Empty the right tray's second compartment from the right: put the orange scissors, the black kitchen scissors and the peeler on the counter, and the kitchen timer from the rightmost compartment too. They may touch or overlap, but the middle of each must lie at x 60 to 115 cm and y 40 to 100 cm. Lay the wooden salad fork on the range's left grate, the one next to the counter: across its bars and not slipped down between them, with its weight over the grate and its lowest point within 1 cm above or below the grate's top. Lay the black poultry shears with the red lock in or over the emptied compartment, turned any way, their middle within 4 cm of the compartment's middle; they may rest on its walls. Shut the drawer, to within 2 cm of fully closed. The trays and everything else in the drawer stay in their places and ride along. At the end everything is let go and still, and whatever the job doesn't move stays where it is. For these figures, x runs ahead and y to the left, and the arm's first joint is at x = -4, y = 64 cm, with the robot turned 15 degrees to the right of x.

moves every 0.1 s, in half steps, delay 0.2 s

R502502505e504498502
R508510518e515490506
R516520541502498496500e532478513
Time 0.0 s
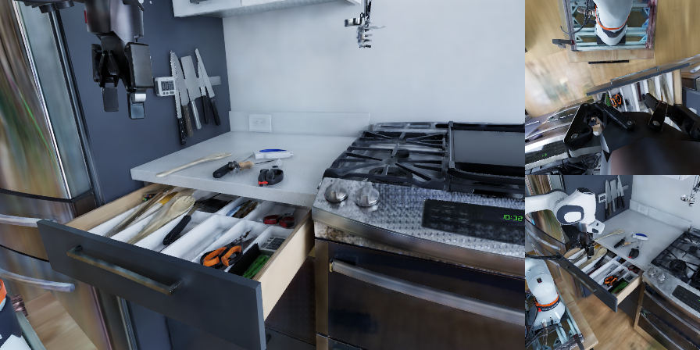C519 R446519378489599497427494568088e371452295

R525534571501496494500e553466524
R529552598502496492500e573454537
R528568620501496489500e591444554
R523584638501496489500e602440572
R514598654502494488500e610440592
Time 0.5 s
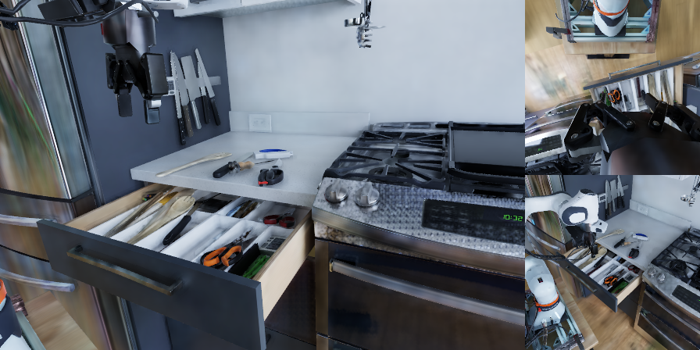C519 R450526392493600501425494566088e380447301

R502612663502492488500e611444610
R486624668505490487500e608452627
R467634669505490487500e601462644
R447640665507488488500e591476654
R429644655508488490500e576488662
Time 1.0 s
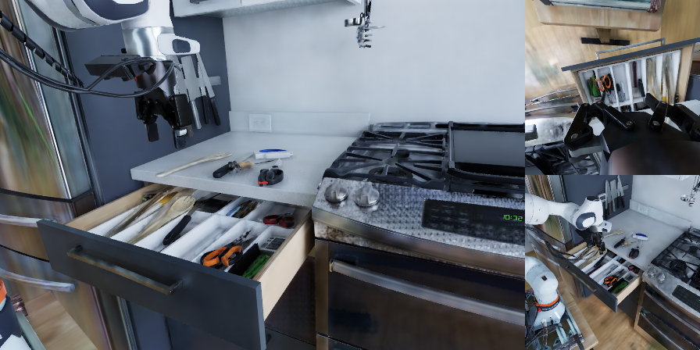C519 R448544419499600505421496561088e395440316

R415644643509488491500e559502664
R406638626510488494500e543512663
R403630611512488495500e529522655
R403620595511488497500e516528641
R408606577510490499500e509532626
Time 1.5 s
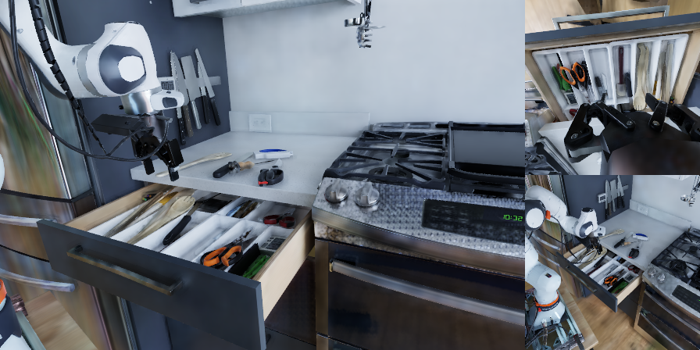C519 R431571443503599513415496553088e406438341

R419588561509492500500e502532606
R436568547507494499500e496528582
R462544536505498498500e496522557
R486520526e498514533
R503504520
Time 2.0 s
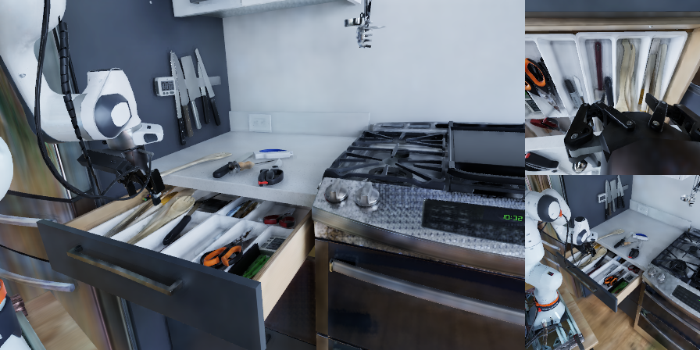C519 R415588452501598517412493547088e407442359

R509496516
R508494514
R505494512
R504496509
R502496508
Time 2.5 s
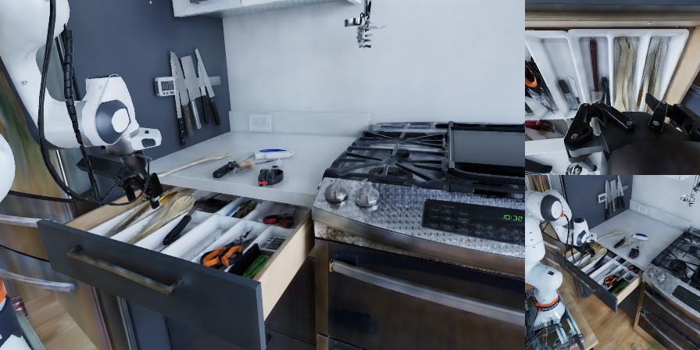C519 R414589453502598518412493547088e407444362

R502498505
hold
hold
hold
hold
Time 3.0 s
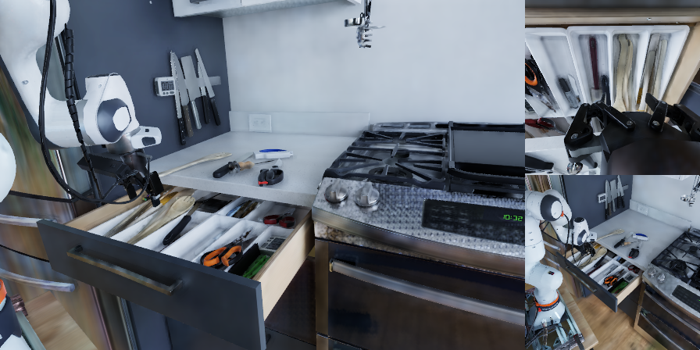C519 R415588454503598519412493548088e407444362

R503528506500500500460
R506554515500500500460
R507574517500500500460
R508580518500500500460
R507570517499500502461
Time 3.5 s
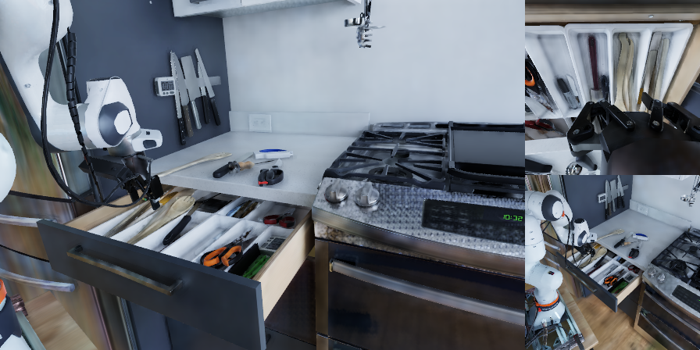C519 R415594455503598519412493548061e407446367

R505556516499500502470
R504542514500500500479
R505526512500500500488
R505520507
R503518504
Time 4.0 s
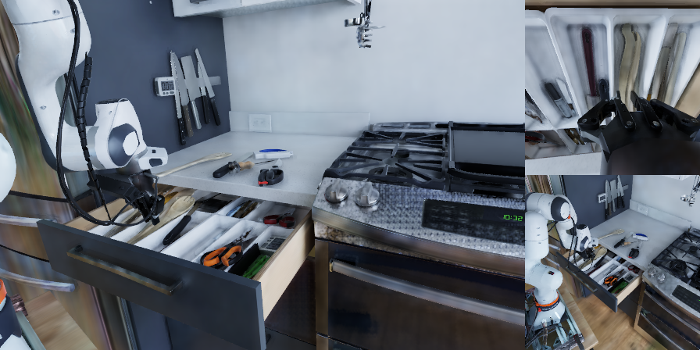C519 R416604457503598519412493548026e408452376

R501518503
R502518501
R502520501
R502520501
R502516501
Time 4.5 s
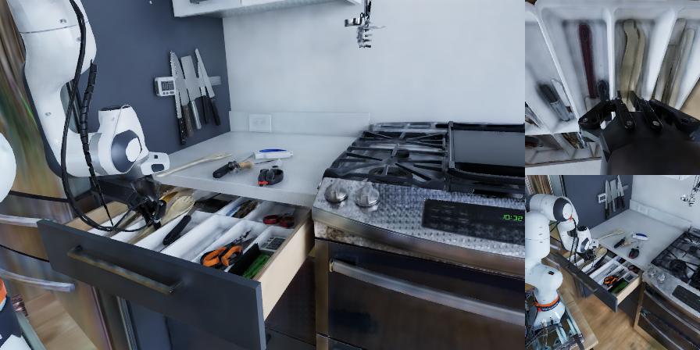C519 R416607457503598519412493548026e408454379

R503512499
R504508497
R504504497
R504504497
R504502497
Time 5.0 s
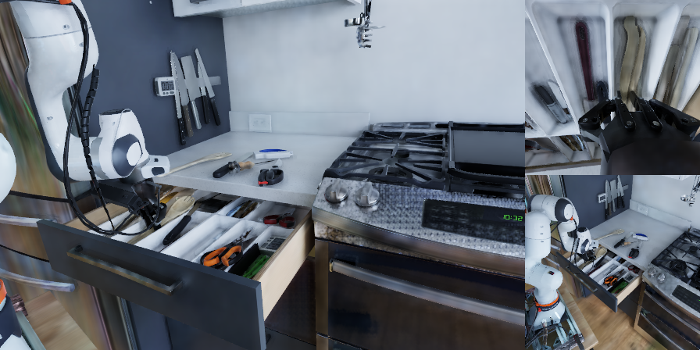C519 R416608458502598519412493547026e408455381

R504502497
R504502497
R504502497
R504502497
R504502497
R504502497500500500473
R504502497500500500473
R504504497500500500477
R496502498500498500481
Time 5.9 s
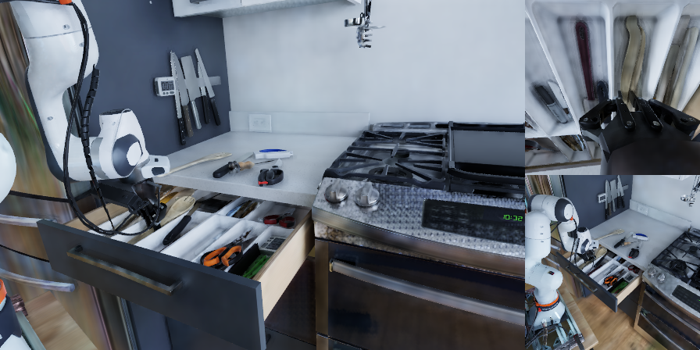C519 R416609458503598519413493548019e408455381

R496502498500498500481
R496502498500498500481
R496502498
R496502498
R496502498
R496502498
R496502498
R496502498
R496502498
R496502498
R496502498
R496502498
R496502498
R496502498
R501478503495498502490
R506456510487498502490
R506436510475498504490
R506418510462498507490
R503402506455498507490
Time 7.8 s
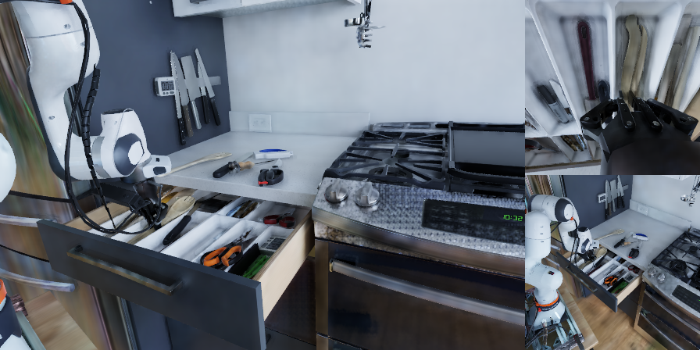C519 R417608458503599514413495548018e409455380

R497394505451498510490
R476406478461498508490
R455424453473498508490
R448444437483498507490
R441450420490500506490
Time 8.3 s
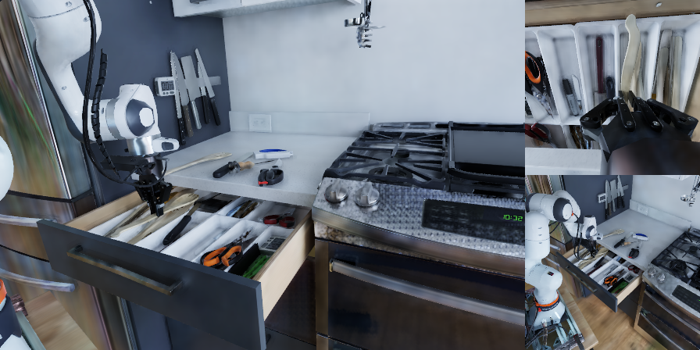C519 R418596456502599488412507548018e409451375

R439448407494502506490
R436442397
R445444413
R447406421503502504490
R455368437507502504490
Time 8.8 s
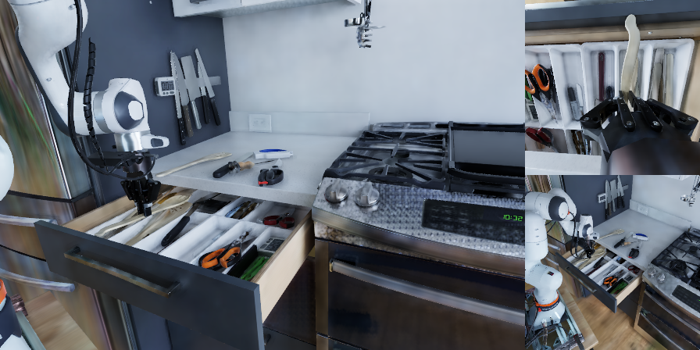C519 R412592446501599486412507547018e407446367

R471328461512502502490
R480352471511504504490
R487346474512502502490
R508358489512502502490
R530356507514500503490
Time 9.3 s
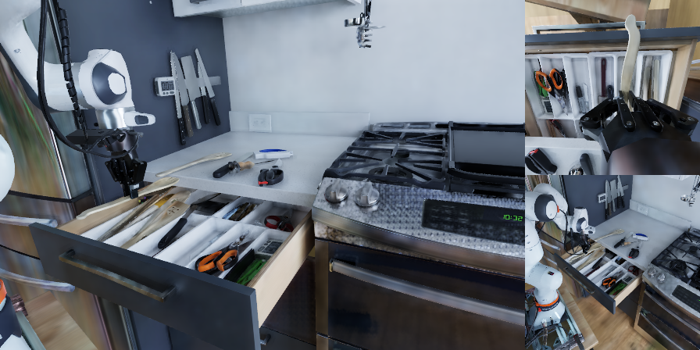C519 R411573444502600492412505548018e405440352

R552382522512500502490
R564406533510498503490
R568430537508498502490
R548452529
R549462536
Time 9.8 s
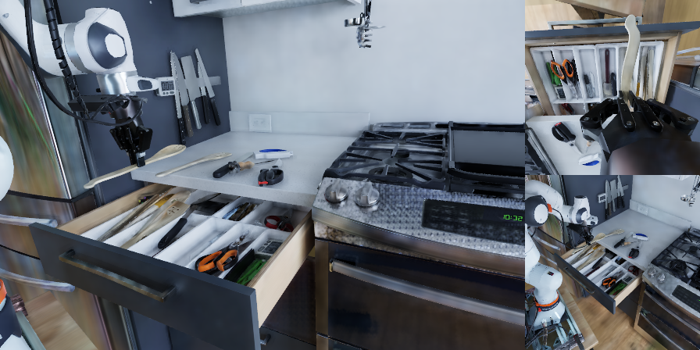C519 R421555449503600502413501550018e405438342

R552468542502496501490
R563468552502496501490
R551470544
R555470546502494501490
R557468549504494502490
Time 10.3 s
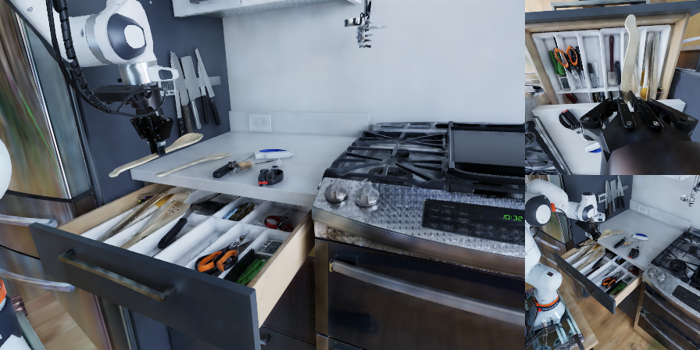C519 R432552457503600505414500551018e407439346

R563466555504494500490
R549468547504494502490
R552468551504496502490
R554468555505496503490
R561464560505496503490
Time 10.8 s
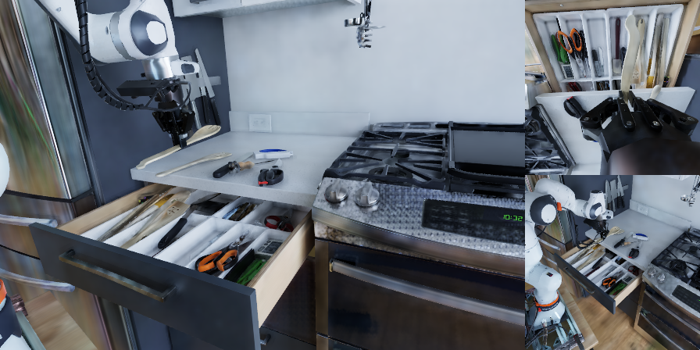C519 R445549465506599509413501550018e410441353

R547468551505494503490
R547468555505494503490
R548468558506494506490
R556464565506496506490
R544466553506496506490
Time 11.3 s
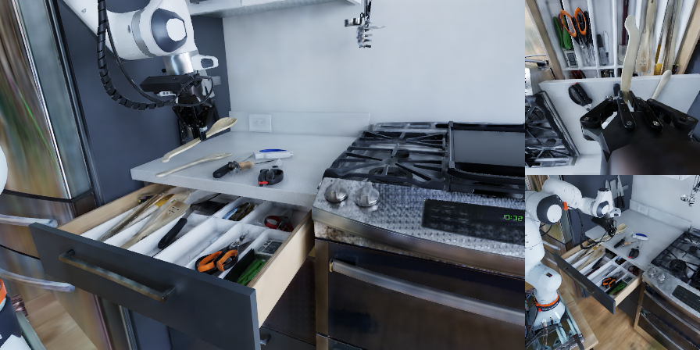C519 R458547474508599512413501550018e413443360

R547466555506496506490
R546466557506496506490
R548464558506494506490
R542466553504494505490
R534468546503494506490
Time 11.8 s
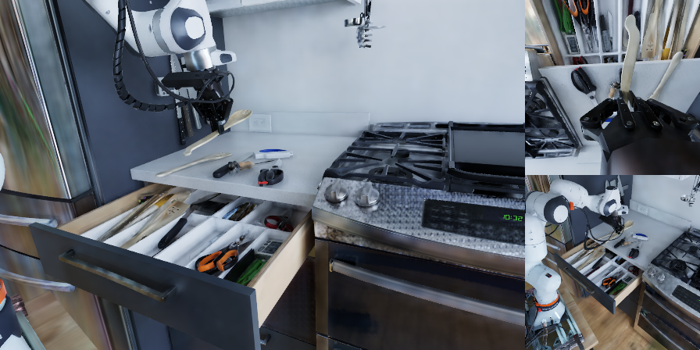C519 R470544482510598516413500550018e417447366

R524470540503494506490
R517470536502494508490
R511470531502496508490
R506470526502496508490
R504470523502494508490
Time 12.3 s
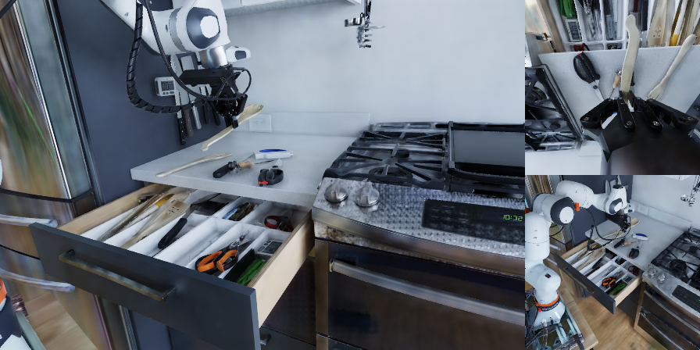C519 R478543488510598518413500550018e420450371

R500472521502494508490
R499472518502494508490
R499472518502494508490
R494472515501494507490
R491474513501496507490
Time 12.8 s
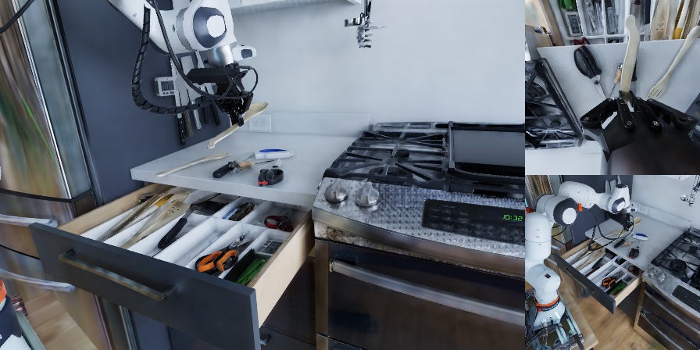C519 R481542490511598519413500550018e421452373

R485474510501496507490
R485474508501496507490
R484474505501496507490
R482474504500496509490
R485476503501496507490
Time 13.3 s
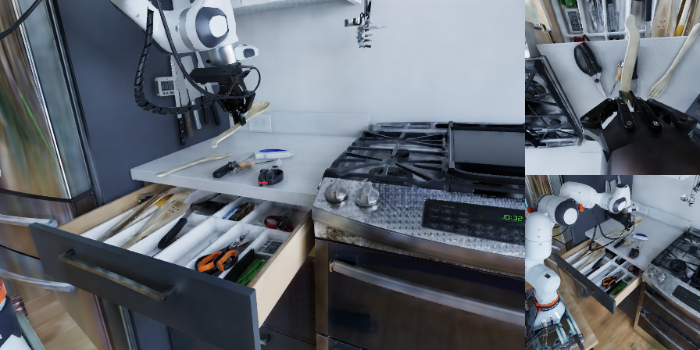C519 R481542492510598519413499550018e421453374

R487484502502496505490
R493492501
R495498497
R496500495
R497500496
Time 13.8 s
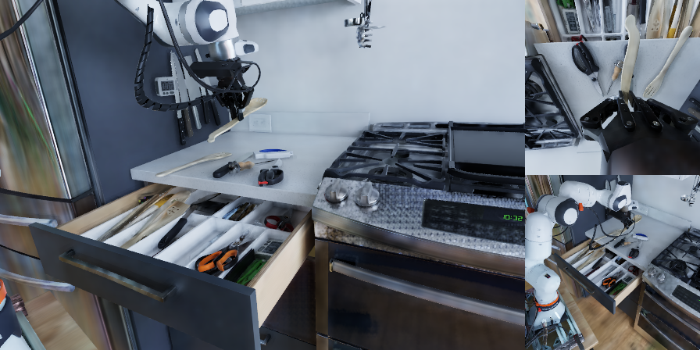C519 R480539492507598520412497548018e421453374

R497500496
R497500496
R497500496
R497500496
R497500496
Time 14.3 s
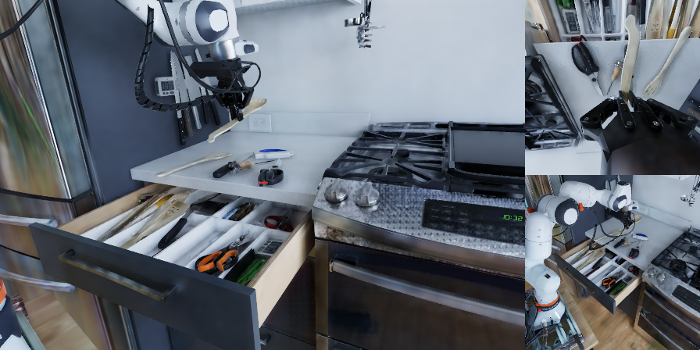C519 R480539492507598520412496548018e421453374

R497500496
R498500495
R498500495
hold
hold
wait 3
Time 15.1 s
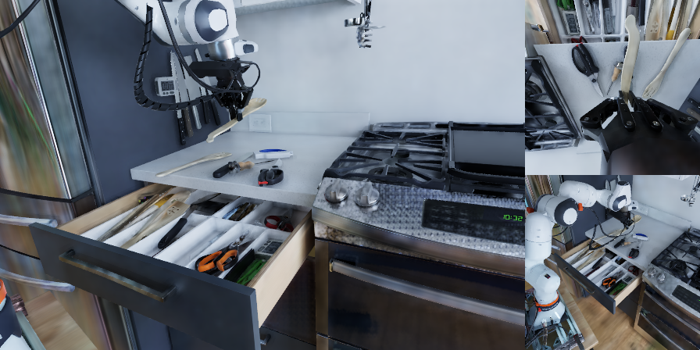C519 R479539492506598520412496548018e421452374

R503500504
R503500504
R531504494498500499490
R559508484
R574510481
R589516478496500498490
R592518482
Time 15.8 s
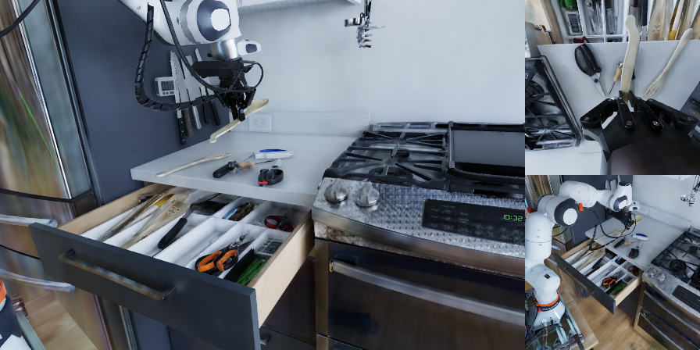C519 R484539489507598519412497548018e423452373

R596522486494502499490
R577518496
R581518498
R583518498
R593518492494500499490
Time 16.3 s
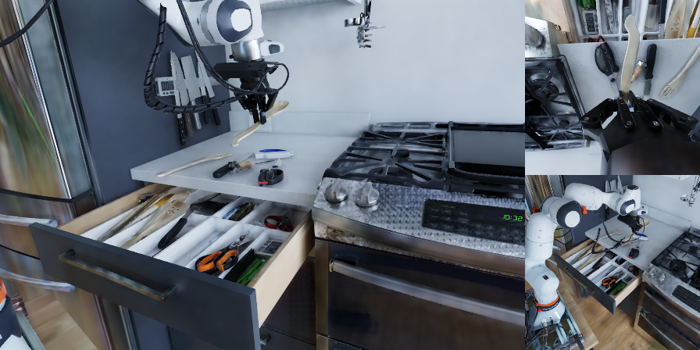C519 R499542483508598518413498549018e427454373

R581514494494500499490
R583516495493500501490
R584516496495500502490
R595518493495500502490
R582516497
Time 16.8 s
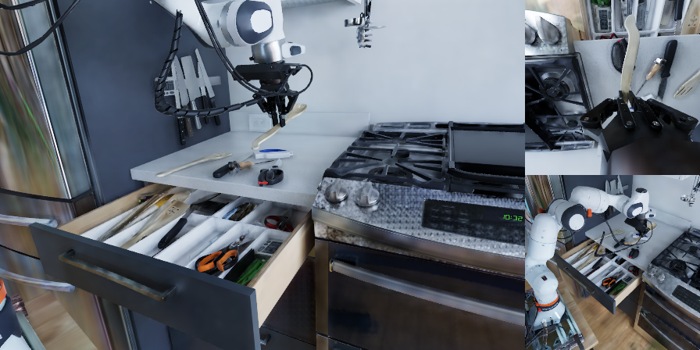C519 R513543478509598516413500550018e433458375

R585518494494500499490
R587518495494498499490
R595520493494498499490
R581518498
R584520496494500499490
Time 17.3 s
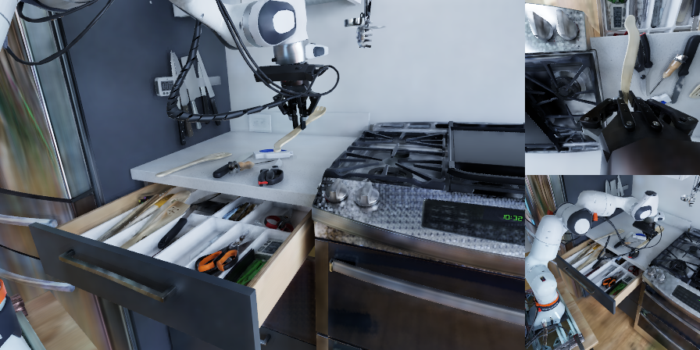C519 R527545474509599514413501550018e439463377

R587520495494500499490
R595520493494500499490
R582518497
R584528496
R584534496494498499490
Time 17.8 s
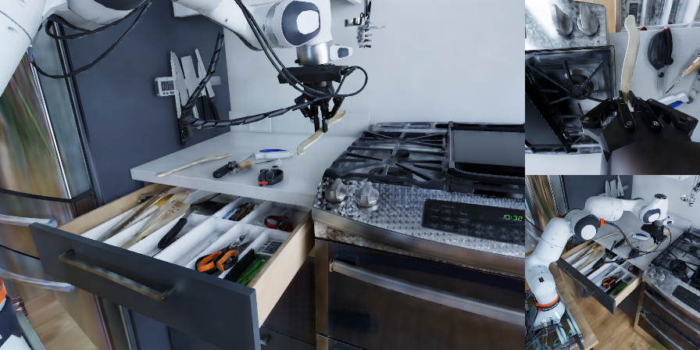C519 R542547469510599512414502551018e447471379

R591540492494498499490
R575536500494498499490
R560550503
R543558510
R529562514
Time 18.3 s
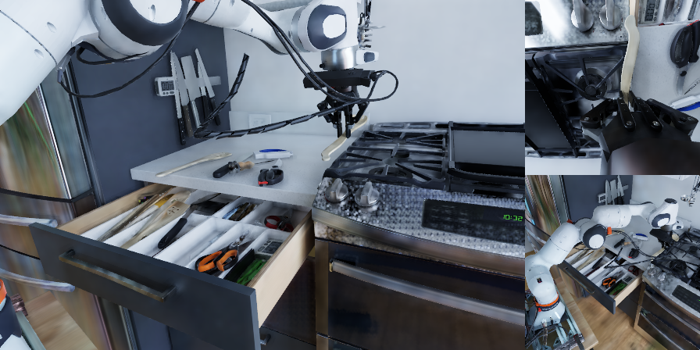C519 R556553464510599510414503551018e456483381

R521556511
R516548513
R511540513
R510534515
R509526516
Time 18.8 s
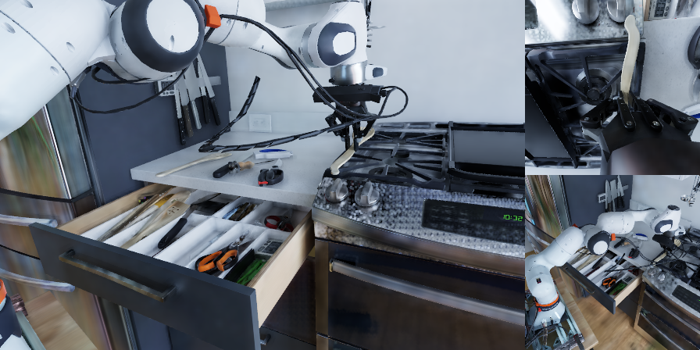C519 R558561463509599508414503551018e459490382

R511524517
R511526517
R509530516
R509532516
R508528515
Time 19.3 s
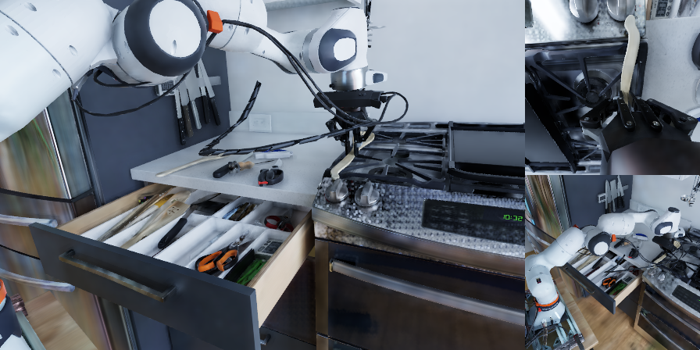C519 R558563464509599508414503551018e459491382

R508522515
R506520515
R506520515
R506520515
R506520515
R506520515
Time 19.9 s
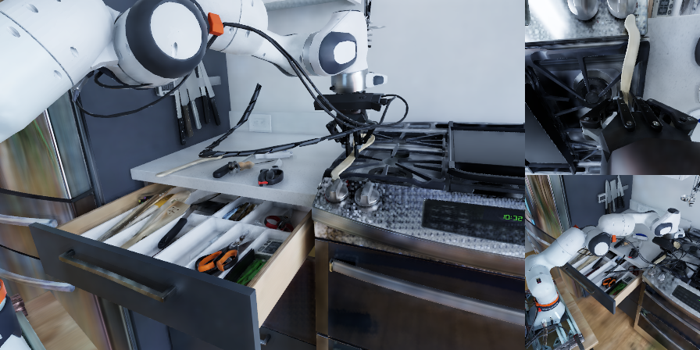C519 R559564464509599508414503551018e460492382

R505516512
R503510511
R502504508
R503496504
R501496498
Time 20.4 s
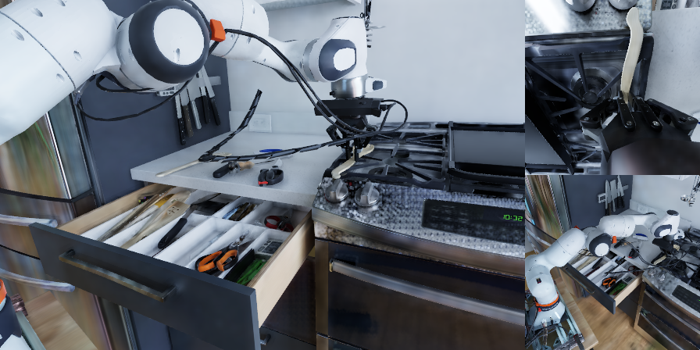C519 R559567466510599510413504550018e460494383

R501496494
R499496493
R499496493
R498496495
R496496495
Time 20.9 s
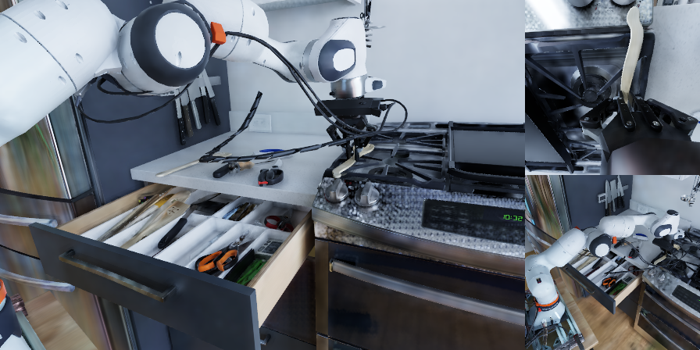C519 R560567466511599510413504550018e460495383

R495496497
R495496497
R495496497
R495496497
R496498498
R498498499
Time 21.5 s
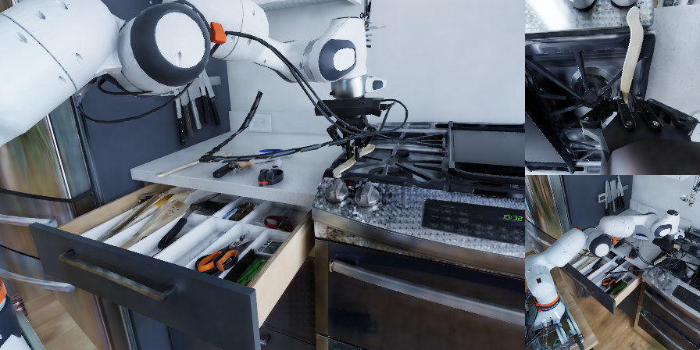C519 R560567466510599509413504550018e460495383

hold
hold
hold
hold
R501498498500502500525
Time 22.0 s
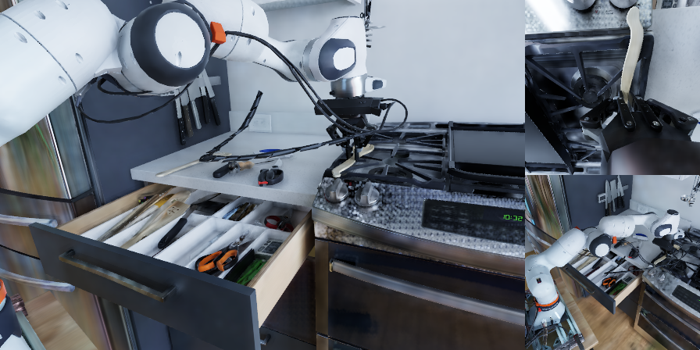C519 R559567466510599509413504550018e460495383

R501498498500502500525
R500498500500502500525
R498500499500502500517
R498500499500500500508
hold
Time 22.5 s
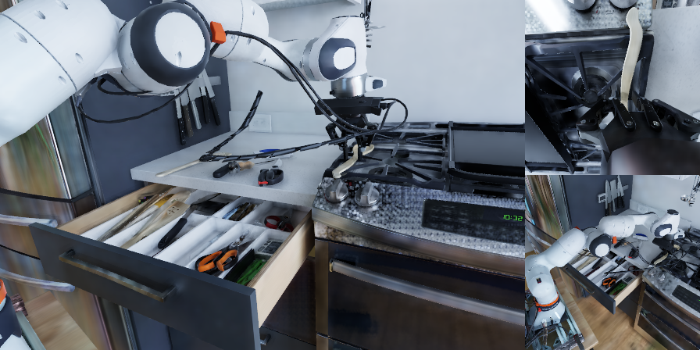C519 R560567466510599509414504550043e460495383

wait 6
R493468496
R486434492
R462422482
R438424468496498503500
R421440457495498504500
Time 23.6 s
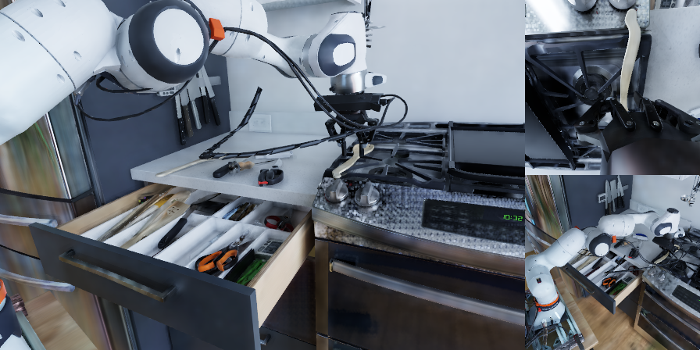C519 R558560466511599510414504550043e457488382

R410466448494498503500
R405488444494496503500
R403502440495496502500
R401508439496496500500
R401506439496496500500
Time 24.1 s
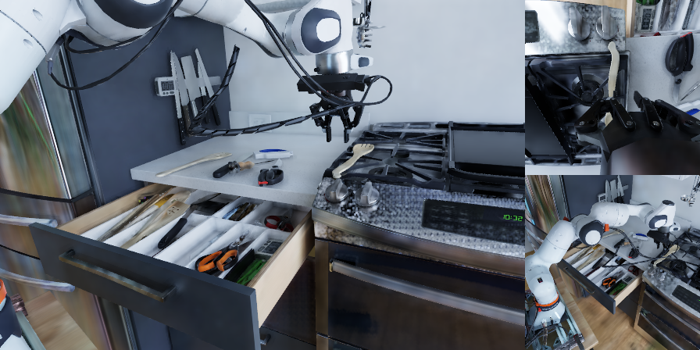C519 R545553460506600508413501549043e449472378

R400502441496494498500
R401500444496496498500
R404498446497496496500
R405496448497496496500
R409496450
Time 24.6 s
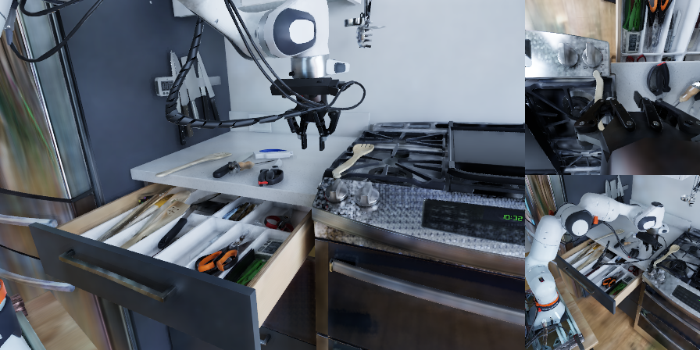C519 R527555451502600505412500547043e438458371

R410496451498496495500
R411494454500496496500
R413496455500496496500
R414496458500496496500
R416496459500496496500
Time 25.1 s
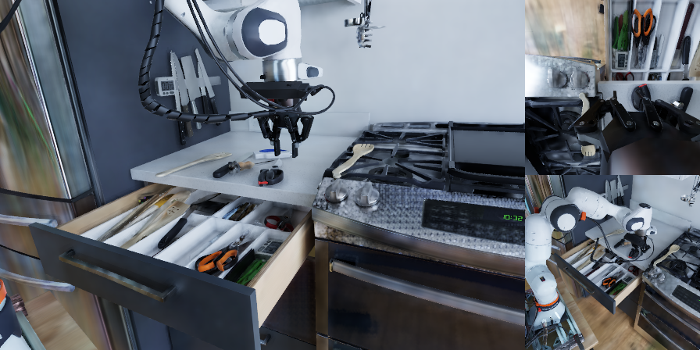C519 R507556441499600502411499545043e428448361

R418506462500496496500
R422516464500496496500
R424522468500496496500
R433538473501496494500
R443550480502494492500
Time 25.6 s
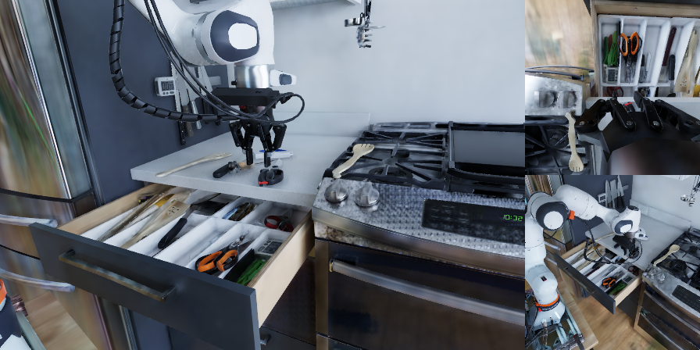C519 R491560433496600499410497543043e421443354

R451560482502494492500
R463570489502494492500
R475572496505496491500
R486568504505496491500
R496556511504496493500
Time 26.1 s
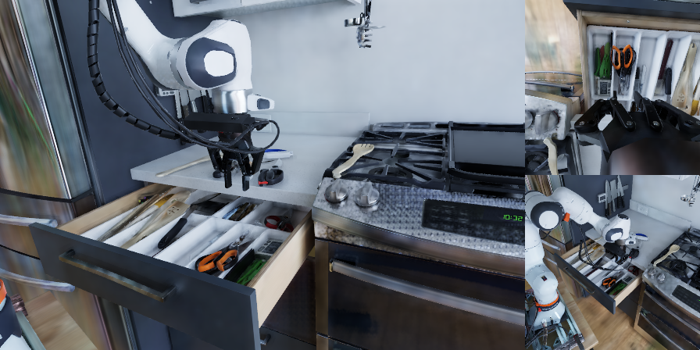C519 R480572427496600498409497541043e419442352

R502550517504496493500
R508542523504498493500
R511538526504498493500
R511532526506498494500
R511526529506498494500
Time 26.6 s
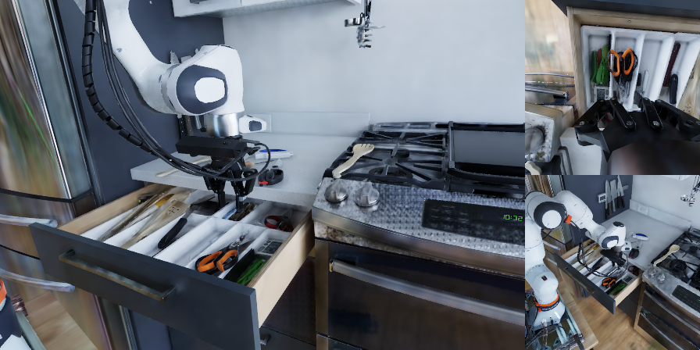C519 R477582424497600498409498540043e420443354

R511522529505498496500
R511520529505498496500
R511520529505498496500
R511520529505498496500
R511516529506498497500
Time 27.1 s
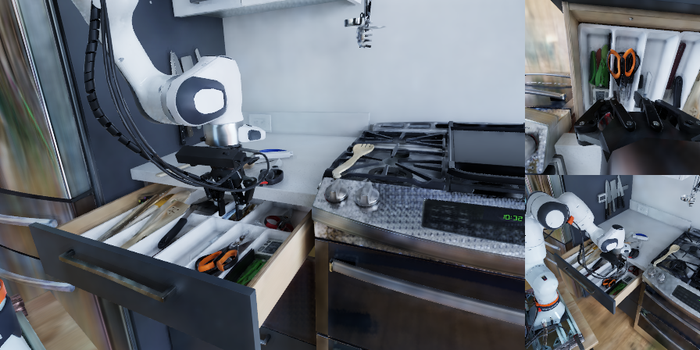C519 R477586424498600497408499540043e421444357

R511510531506498497500
R511504531506498497500
R513502530506498497500
R513500530506498497500
R513500530506498497500
